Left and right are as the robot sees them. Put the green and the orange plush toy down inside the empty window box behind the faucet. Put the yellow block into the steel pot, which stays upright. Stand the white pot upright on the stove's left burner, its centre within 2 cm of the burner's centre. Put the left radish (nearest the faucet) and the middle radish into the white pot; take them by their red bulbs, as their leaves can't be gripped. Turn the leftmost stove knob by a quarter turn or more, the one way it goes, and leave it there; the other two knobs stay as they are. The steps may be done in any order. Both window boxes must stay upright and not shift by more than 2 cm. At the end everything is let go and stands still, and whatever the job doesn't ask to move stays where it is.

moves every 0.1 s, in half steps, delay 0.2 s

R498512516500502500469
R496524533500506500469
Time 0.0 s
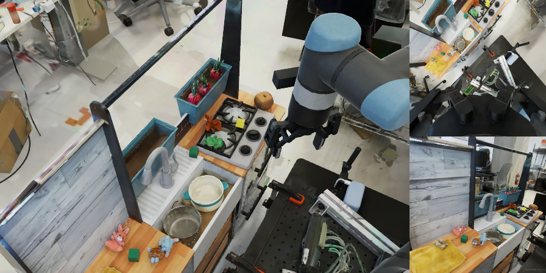C549 R551667381498600502596502526085

R493550562500512500471
R493564579498514499487
R491584601498518499500
R490590610498520499500
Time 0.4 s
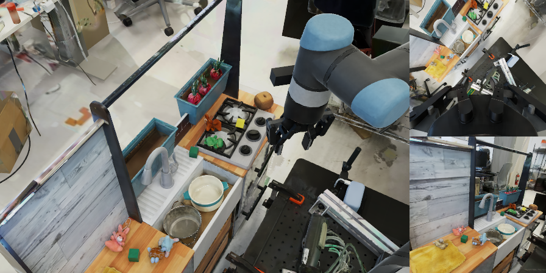C549 R549674391498600502598502521054

R489596616498522499500
R489596616496520499500
R490596614496520499500
R490594614498520499500
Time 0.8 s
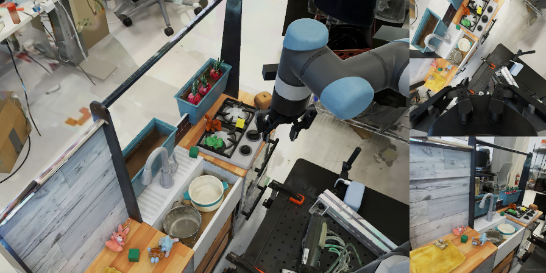C549 R547689411498600502600502509054

R489592616498522499500
R489592618498522499500
R489594618499522497500
R489594616499520497500
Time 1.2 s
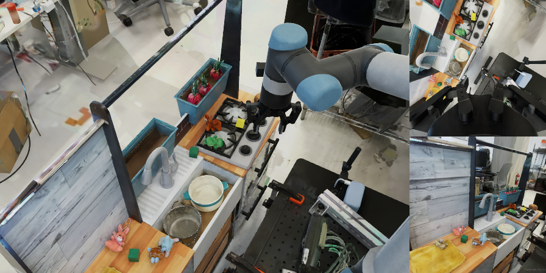C549 R545706432498600501600502496054

R489594616498520499500
R489594616498520499500
R489594616498522499500
R489592616498522499500
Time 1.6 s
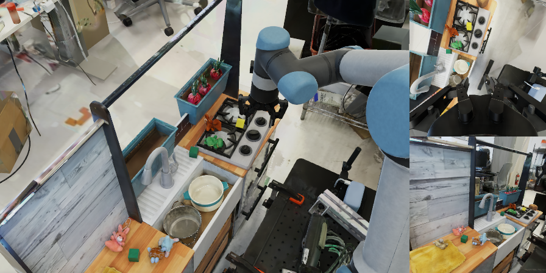C549 R542722453499600501599501484054

R489592616498520499500
R489594616498518499500
R489598616498516499500
R490598614498516499500
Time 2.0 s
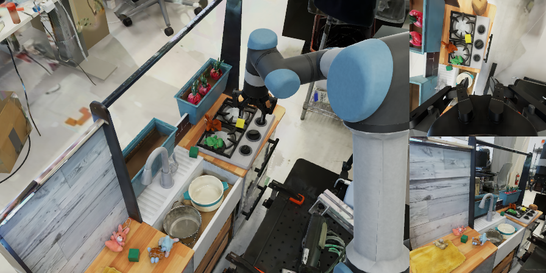C549 R540738474500600501596500472054

R490600610498512499500
R490600608498510499500
R493592596498506499500
R495582584
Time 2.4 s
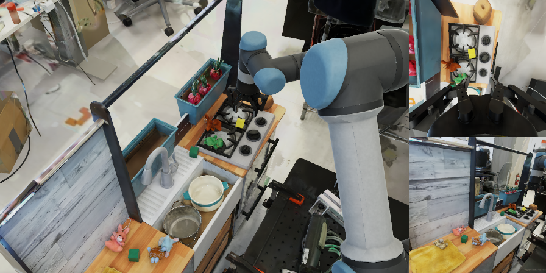C549 R537755495500600500593500464054

R498560555
R500546539
R501524515
R502514505
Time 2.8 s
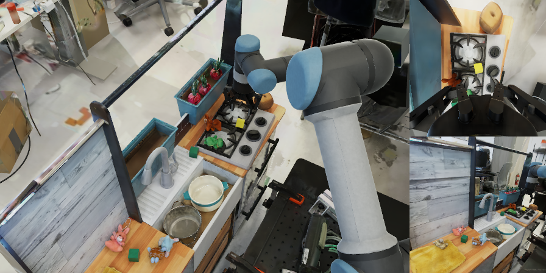C549 R536766507500600500593500463054

R503506497
R503506497
R503506497
R504506495
R503504497
R503504497
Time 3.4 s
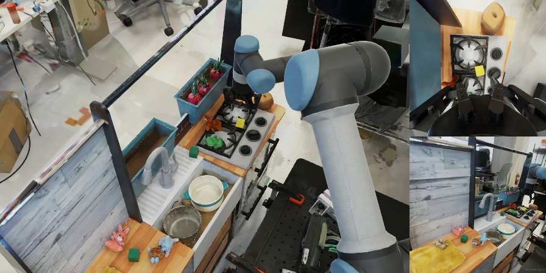C549 R536767508500600500593500463054

hold
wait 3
R501510503500492500500
R502518505500482500500
R503542508500476500500
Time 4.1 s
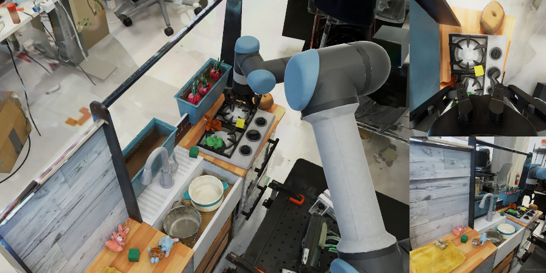C549 R536768508500600499593500463054

R505556510502476501500
R503560508502486501500
R502550505502494501500
R499536502
